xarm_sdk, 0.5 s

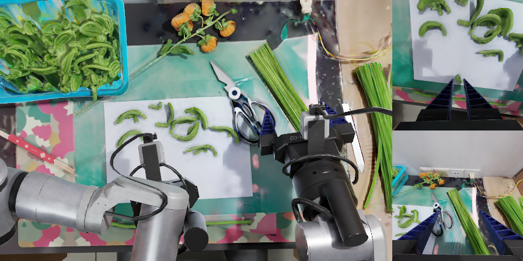R 341 -217 99, 80 12 -59, 14 -99 -1, 103. L 187 29 30, 18 3 -98, 21 -98 1, 27. Camera 252 -32 1020, 5 0 -100, 0 -100 0
right.set_servo_cartesian([341.2, -217.4, 99.2, -178.6, -54.0, 7.0])
right.set_gripper_position(850)
left.set_servo_cartesian([187.5, 29.3, 29.6, 179.6, -10.3, 12.0])
left.set_gripper_position(219)

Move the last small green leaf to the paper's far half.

left.set_servo_cartesian([185.1, 29.6, 15.0, 179.7, -10.2, 11.8])
left.set_gripper_position(227)
